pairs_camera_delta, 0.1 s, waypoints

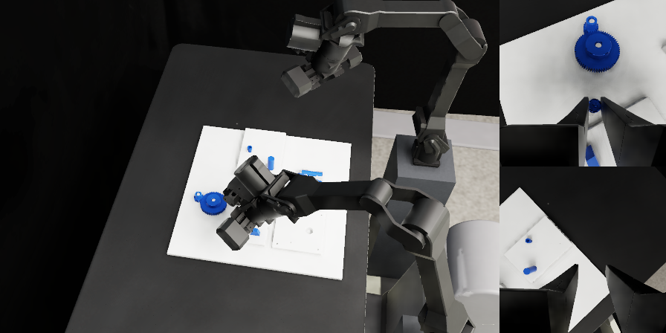R 145 -189 1288, -19 36 91, 81 -47 35, 28. L -25 111 1255, -48 23 85, 59 -63 50, 10. Camera 1096, 0 -62 -79

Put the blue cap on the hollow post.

R: position x=+0 y=+1 z=+0 rotation rx=-0.4 ry=+0.5 rz=+0.0 grip=-1 | L: position x=+0 y=+4 z=+4 rotation rx=-0.2 ry=+0.2 rz=+0.0 grip=-5
